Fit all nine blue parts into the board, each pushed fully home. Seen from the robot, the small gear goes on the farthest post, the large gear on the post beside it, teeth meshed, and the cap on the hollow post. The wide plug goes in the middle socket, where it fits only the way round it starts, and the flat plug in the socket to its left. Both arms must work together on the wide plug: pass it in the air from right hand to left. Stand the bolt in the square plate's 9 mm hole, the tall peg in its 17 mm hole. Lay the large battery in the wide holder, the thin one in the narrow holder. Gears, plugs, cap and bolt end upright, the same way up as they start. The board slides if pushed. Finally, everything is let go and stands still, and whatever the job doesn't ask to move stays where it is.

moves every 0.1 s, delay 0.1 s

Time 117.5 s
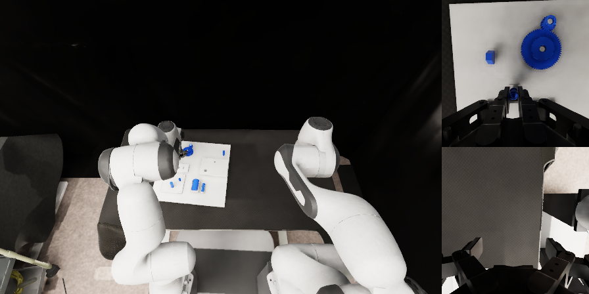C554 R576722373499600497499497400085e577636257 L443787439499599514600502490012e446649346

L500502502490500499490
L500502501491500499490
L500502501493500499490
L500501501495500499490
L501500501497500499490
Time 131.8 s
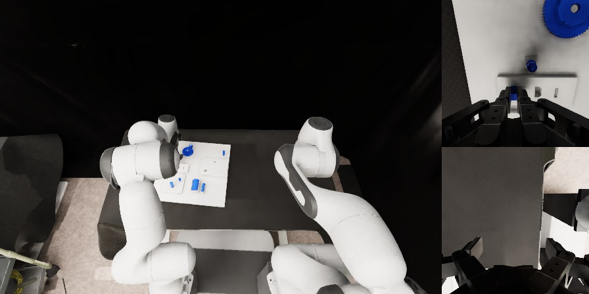C554 R576722373499600497499497400085e577636257 L436789429492599489599507491009e446650347

L499498500509501493491
L499498500507501494491
L499498500506500495491
L499498500505500496491
L500498500504500496491
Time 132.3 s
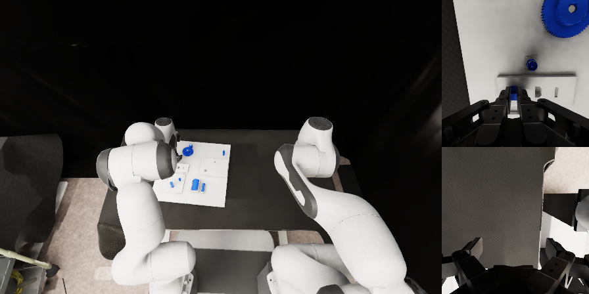C554 R576722373499600497499497400085e577636257 L436789429496600494600504491009e445649346

L500498500504501496491
L500498500504501496491
L500498500504501497491
L500498500504500497491
L500498500503500497491
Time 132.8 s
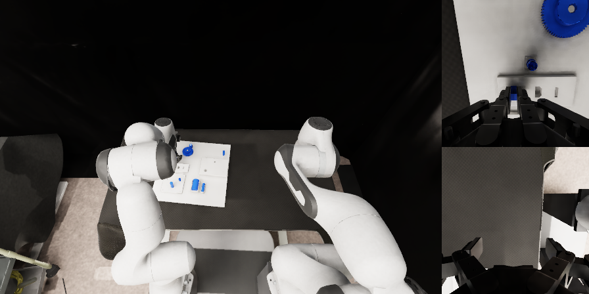C554 R576722373499600497499497400085e577636257 L436789429496600494600504491009e444649346

L500498500503500497491
L500498500503500497491
L500498500503500497491
L500498500503500497491
L500498500503501497491
L500498500503501497491
L500498500503501497491
L500498500503500497491
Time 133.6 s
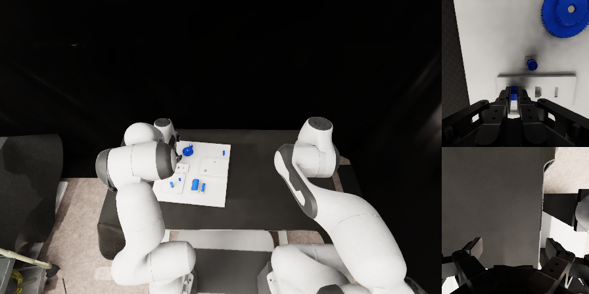C554 R576722373499600497499497400085e577636257 L436789429496600495600503491009e444648346

L500498500503500498491
L500498500502500498491
L500497500502500498491
L500497500502501498491
R495502507499497500500 L500497500502500498514
R489505513499493500500 L500497500502500498513
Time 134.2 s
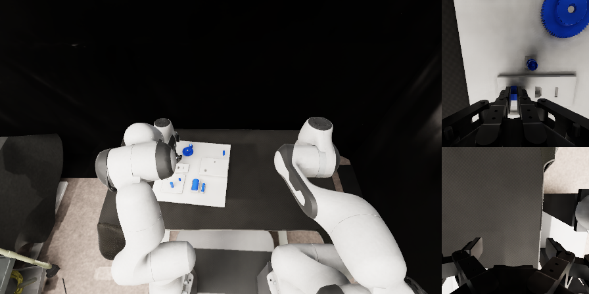C554 R576722373499600497499497400085e577636257 L436789429497600495600503491009e444648346

R480509524498488501500 L500487500502501498513
R473512535497483501500 L500477499
R468515543495481502500 L501477496500506498500
R466517548494480502500 L502478495500510498500
R468516546494482502500 L503482492499512498500
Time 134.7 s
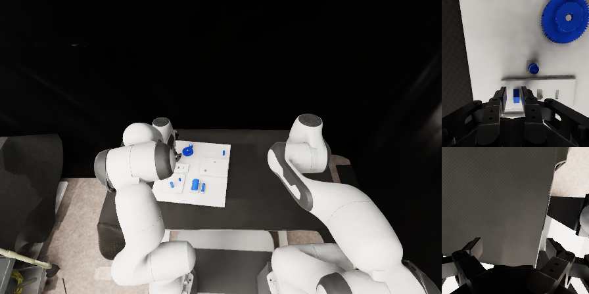C554 R570725379500600496515496401085e578633265 L435787431497600499599503488022e444648345

R468517546494482503500 L503485490498514498500
R467517546495482503500 L502486488497517498500
R468515543495483504500 L502487487497517499500
R466515544495482504500 L502486487497518499500
R465516544495482505500 L502485488497519499500
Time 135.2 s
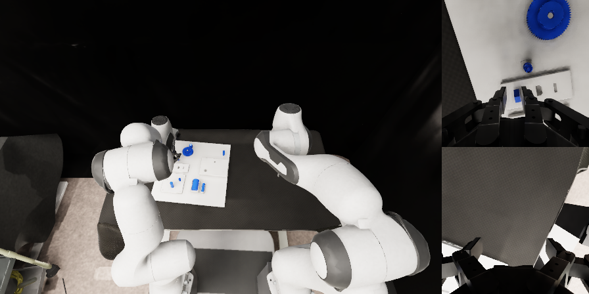C554 R560730392502599490536490407085e578628285 L436785432498600500595501470022e443647344

R466516543496483505500 L501485487497519500500
R466517544496483505500 L500485487498519500500
R465519544496482505500 L500485487498520500500
R467518542496483505500 L499486487498519501500
R466519543496483506500 L499486486497520501500
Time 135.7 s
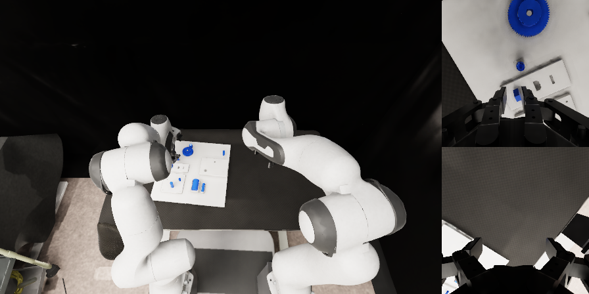C554 R550735404502599486556487418085e574629303 L436783432500600500586500449022e442646343

R465520544495482506500 L499486486497520501500
R467518542495483506500 L499486486497519501500
R466519542495483506500 L498486486498520502500
R466520541494483506500 L498486486498521502500
R467519538494484506500 L498486486498520502500
